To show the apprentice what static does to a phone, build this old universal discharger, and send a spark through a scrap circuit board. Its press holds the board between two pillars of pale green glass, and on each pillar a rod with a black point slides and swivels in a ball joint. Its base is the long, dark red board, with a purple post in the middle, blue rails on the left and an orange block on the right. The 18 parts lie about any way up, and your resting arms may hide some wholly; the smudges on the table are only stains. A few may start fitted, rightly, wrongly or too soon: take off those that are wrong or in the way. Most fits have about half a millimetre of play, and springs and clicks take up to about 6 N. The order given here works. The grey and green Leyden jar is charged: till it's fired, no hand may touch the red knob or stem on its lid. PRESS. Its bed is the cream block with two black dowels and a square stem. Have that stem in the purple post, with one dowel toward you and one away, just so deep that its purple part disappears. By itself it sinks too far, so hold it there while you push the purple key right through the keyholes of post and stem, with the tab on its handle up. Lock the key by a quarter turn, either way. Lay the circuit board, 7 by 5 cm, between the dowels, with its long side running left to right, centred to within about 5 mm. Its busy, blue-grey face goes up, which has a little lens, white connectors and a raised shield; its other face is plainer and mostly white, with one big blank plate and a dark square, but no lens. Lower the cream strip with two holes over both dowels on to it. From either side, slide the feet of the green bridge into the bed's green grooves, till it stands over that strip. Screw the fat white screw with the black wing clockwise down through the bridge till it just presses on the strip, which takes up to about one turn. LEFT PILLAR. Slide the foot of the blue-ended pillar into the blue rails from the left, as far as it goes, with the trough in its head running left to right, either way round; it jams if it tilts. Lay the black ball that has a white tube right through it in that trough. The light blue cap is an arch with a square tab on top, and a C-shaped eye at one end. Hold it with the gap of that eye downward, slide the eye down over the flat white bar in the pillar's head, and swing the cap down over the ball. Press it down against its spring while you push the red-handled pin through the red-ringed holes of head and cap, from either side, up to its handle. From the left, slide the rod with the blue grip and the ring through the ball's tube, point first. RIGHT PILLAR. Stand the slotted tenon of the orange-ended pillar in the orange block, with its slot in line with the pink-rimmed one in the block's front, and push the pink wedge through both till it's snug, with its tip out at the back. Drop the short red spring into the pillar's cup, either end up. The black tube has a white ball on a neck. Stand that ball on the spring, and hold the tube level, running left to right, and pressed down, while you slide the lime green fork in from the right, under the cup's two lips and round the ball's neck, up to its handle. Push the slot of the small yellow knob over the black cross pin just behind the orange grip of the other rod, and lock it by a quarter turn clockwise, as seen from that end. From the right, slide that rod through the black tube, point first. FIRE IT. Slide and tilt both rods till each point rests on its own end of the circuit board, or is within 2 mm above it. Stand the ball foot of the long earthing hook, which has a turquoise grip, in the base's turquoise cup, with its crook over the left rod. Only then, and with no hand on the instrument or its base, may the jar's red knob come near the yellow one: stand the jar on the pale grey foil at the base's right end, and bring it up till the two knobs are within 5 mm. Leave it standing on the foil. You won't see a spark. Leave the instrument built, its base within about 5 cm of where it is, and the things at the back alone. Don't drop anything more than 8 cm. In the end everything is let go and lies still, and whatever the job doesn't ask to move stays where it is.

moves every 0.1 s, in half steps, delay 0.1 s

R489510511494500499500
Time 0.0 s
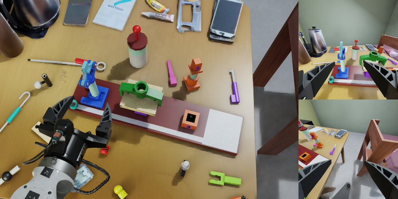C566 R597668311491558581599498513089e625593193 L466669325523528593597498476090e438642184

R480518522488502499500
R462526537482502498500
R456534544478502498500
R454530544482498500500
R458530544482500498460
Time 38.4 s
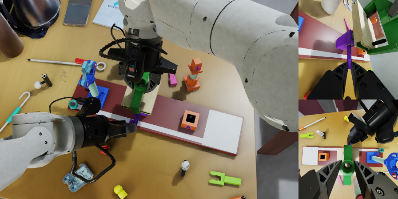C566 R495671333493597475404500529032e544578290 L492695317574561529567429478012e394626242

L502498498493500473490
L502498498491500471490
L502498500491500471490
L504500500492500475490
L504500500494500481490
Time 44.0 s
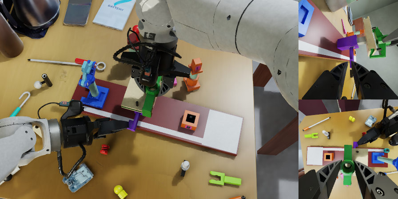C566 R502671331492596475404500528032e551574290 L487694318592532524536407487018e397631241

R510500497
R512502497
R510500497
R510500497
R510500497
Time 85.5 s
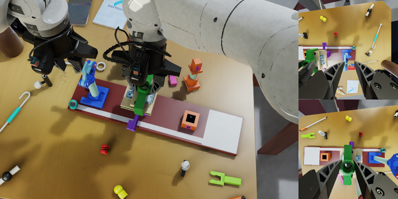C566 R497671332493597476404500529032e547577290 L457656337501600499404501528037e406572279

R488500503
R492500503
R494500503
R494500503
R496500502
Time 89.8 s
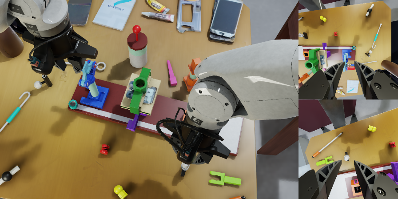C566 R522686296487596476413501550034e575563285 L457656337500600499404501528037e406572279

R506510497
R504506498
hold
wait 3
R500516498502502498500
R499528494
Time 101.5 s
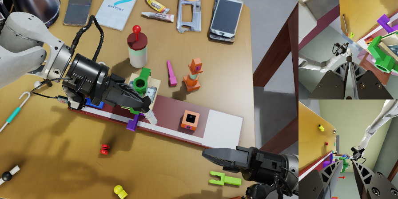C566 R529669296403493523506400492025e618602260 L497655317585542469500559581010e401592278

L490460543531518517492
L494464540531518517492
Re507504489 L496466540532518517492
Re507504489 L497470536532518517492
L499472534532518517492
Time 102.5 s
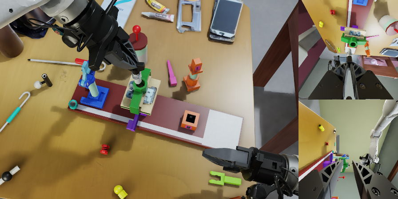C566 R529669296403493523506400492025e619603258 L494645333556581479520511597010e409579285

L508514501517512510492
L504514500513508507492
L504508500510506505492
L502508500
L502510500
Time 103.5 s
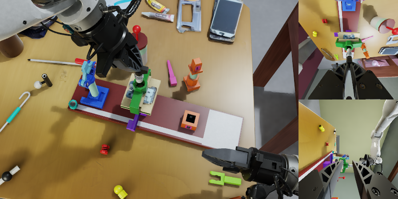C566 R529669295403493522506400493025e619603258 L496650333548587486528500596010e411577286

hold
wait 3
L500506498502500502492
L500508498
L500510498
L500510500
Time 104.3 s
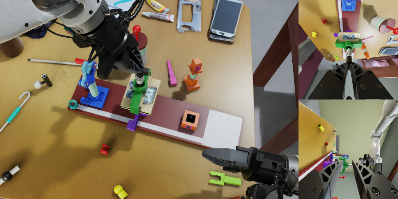C566 R529669296403493522506400493025e620603257 L496651333547587487528499596010e411577286

L500514500
L500514500
L500514500
L498514500
L498514500
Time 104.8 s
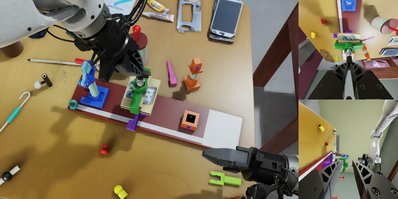C566 R529669296403493522506400492025e620603257 L496654333547587487528499596010e411578286

L498514502
L500514502
L500514502
L498514502
L498512502
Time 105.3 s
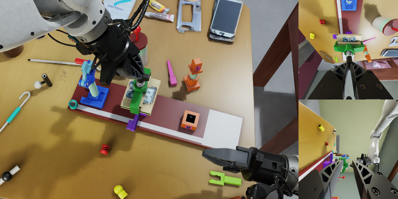C566 R529669296403493522506400493025e620603257 L496657333547587487528499596010e411579287

L498510502
L500506502
hold
hold
hold
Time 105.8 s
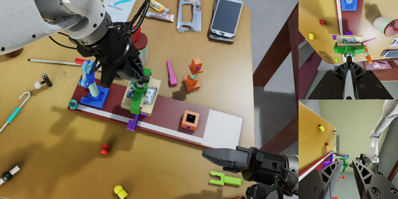C566 R529669296403493522506400493025e620603257 L496659333547587487528499596010e411580287

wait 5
L500500500500502500514
L500500500500502500510
L498500500500500500508
hold
hold
hold
L494490499
L488478503
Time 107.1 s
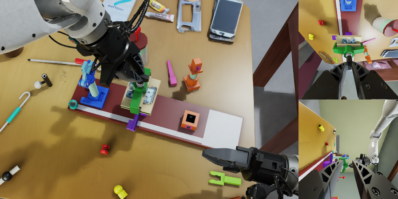C566 R529669296403493522506400492025e620603257 L496659333547587487528499596019e411580287

L485470507500492500500
L487468509500482498500
L495476506500472496500
L502486504500464496500
L504492500498464496500
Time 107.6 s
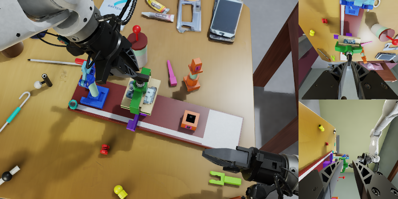C566 R529669296403493522506400492025e620603257 L493654334549587494513500599019e407579283

L502492500497464494500
L502494498495462493500
L502496498493462493500
L504496496493464493500
L502498498491464493500
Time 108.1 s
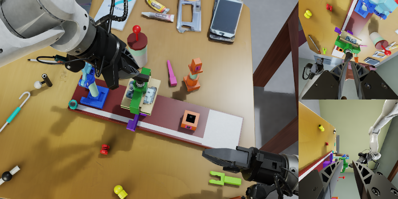C566 R529669296403493522506400492025e620603257 L494653335553585508478505597019e401582277

L502498496488464495500
L502498498488464495500
L504496496489466493500
L502498498488466495500
L502498498486464495500
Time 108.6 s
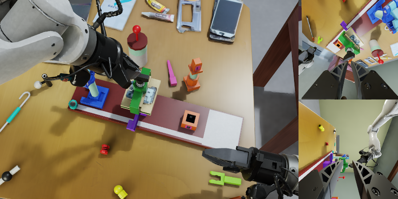C566 R529669296403493522506400492025e620603257 L494653335553583517448516584019e398586274

L502498496486466495500
L502498498484466496500e502484500
L504496498484466496500e504480504
L504494502486466497500
L504494500486466497500
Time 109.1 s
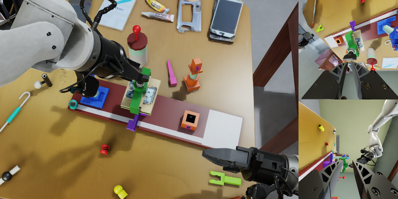C566 R529669296403493522506400492025e620603257 L494653334549584522425528559019e398585274

L502498498484468498500
L504496498484468500500
L504496500484468500506
L506496499484468500506
L502496500482466502500
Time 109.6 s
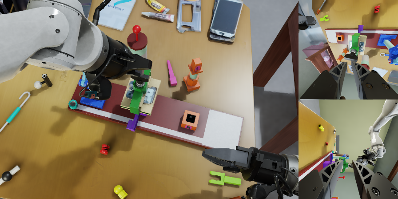C566 R529669296403493522506400492025e620603257 L495653334543587524411536528023e400582276

L502496500482468502500
L504496504483468504500
L504496502483468506500
L504496500483468506500
L504494502483468506500e524500524
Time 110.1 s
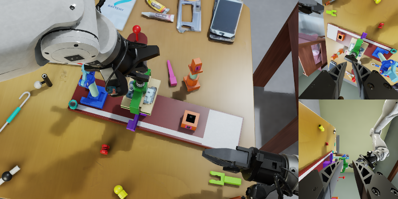C566 R529669296403493522506400492025e620603257 L495653333532593520406534493024e406579281

L504494502483468508500e528500527
L506498501483468508500
L506500501483470510500
L506496501483470510500
L506496501485468513500
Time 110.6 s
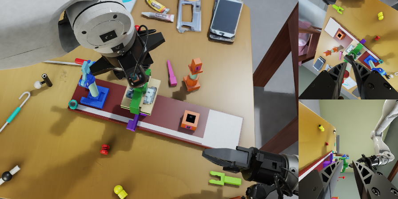C566 R529669296403493522506400492025e620603257 L495653333519597512411522460024e413578288

L506494503485468515500
L506494501484470517500
L506496503486470517500
L504498502491478513500e545468514
L504498502493484509500e537464508
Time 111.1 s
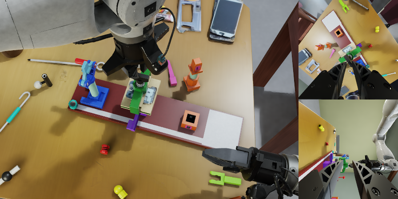C566 R529669296403493522506400492025e620603257 L495653333504600501424504435024e424575294

L499492506497490506500
L502494504
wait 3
L500508500
L500516500502502500500
L500520500
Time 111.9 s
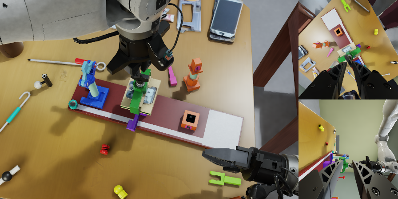C566 R529669296403493522506400492025e620603257 L495653333501600499428500431024e428571295

L498514498e508484499
L498512498e510480499
L500508502
L502512500
L500516500
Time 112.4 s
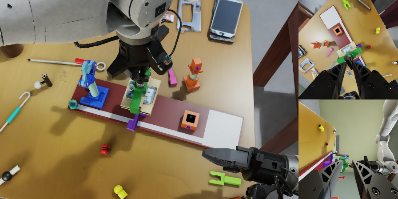C566 R529669296403493522506400492025e620603257 L495657334500600500428500431024e429569295

L500512498
L500506498500526502500e508488499
L500502500500548500500e508486499
L500498504502554500500
L500500502502554500500
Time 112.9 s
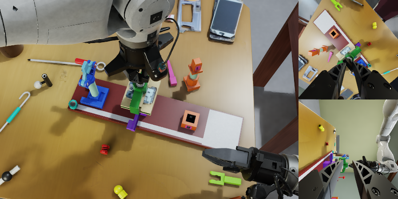C566 R529669296403493522506400492025e620603257 L495659333500600499414500450024e430568295

L500500500500554500500
L500500500500556500500
L502500502500556500500
L502500500500554498500
L502500500500554498500
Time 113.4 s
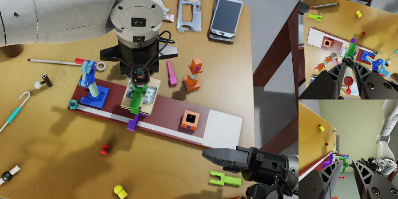C566 R529669296403493522506400492025e620603257 L495658333499600500400499499024e430568295

L502502498500554500500
L502502498500554500500
L502502498500554498500
L502502498498554498500
L502502496498556500500
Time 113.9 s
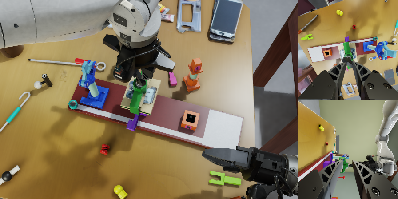C566 R529669296403493522506400492025e620603257 L495658334499600501412499548024e430569295

L502502498498554498500
L490492503502562504500e588366464
L482488502501572506500e565406470
L482488500501578506500e536446479
L482488500501582506500e519470488
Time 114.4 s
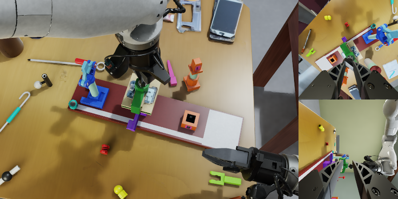C566 R529669296403493522506400492025e620603257 L497660334503600500439501579025e438556292

L482494494499580506500e517478490
L485498492497576506500
L489498493497570506500
L494500499500558504500e529476489
L498498502502554502500e525478490
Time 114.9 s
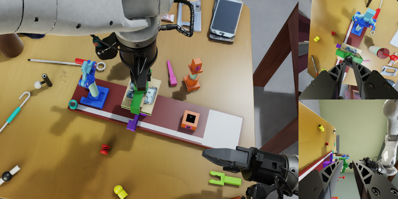C566 R529669296403493522506400492025e620603257 L496659333501600499497501600025e443551290

L494498501502554502500
L496498500500556500500
L496500498500556502500
L498500500500554502500
L498500500500554502500
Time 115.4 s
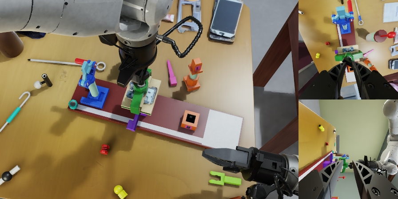C566 R529669296403493522506400492025e620603257 L495658333500600500547500588025e446548289

L496500500500554500500
L498500500500554500500
L498500500500554502500
L498500500500554502500
L498500500500554500500
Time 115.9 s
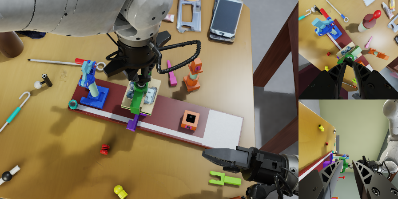C566 R529669296403493522506400492025e620603257 L495658333500600499584500554025e447548289

L500500500500554498500
L502502500500554500500
L502502498500554500500
L502502498500556500500
L502502498500542498500
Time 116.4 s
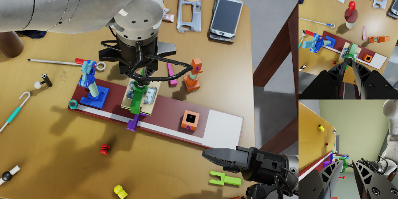C566 R529669296403493522506400492025e620603257 L495658334499600500600501505025e446549289

L502502498500526498500
L500502496498512500500
L502502496
hold
hold
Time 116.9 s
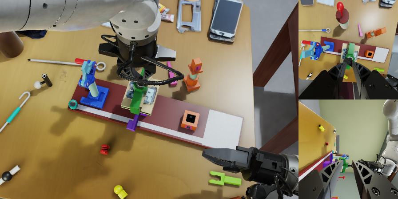C566 R529669296403493522506400492025e620603257 L495658334500600500599500489025e445549289

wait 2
L502498498500486500500
L500494500500472500500
L498480502502476500500
L498466504502484500500
L500474502502450500500
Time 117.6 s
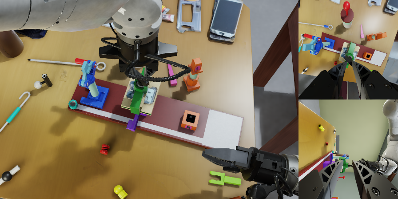C566 R529669296403493522506400492025e620603257 L495656333500600499600500503025e446548289

L500490504502412500500
L494498501500402502500
L494500499498404502500
L496500500500404500500
L498498502500402500500
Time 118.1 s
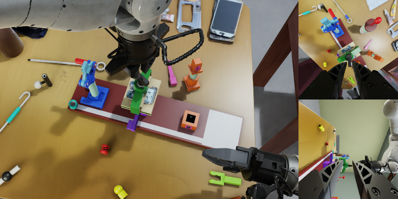C566 R529669296403493522506400492025e620603257 L496654333500600500567500574025e447546287

L498498500500402500500
L498498500500402500500
L500500498498404500500
L500502496498404500500
L500502498500402500500
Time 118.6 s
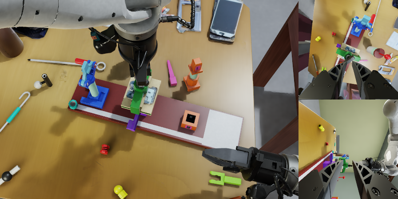C566 R529669296403493522506400492025e620603257 L495654334500600500481500598025e445546287

L500502496498402498500
L497502494498394500500e588440462
L490500499498380504500e626426448
L483494506501366508500e640432441
L479492514503352510500e638448441
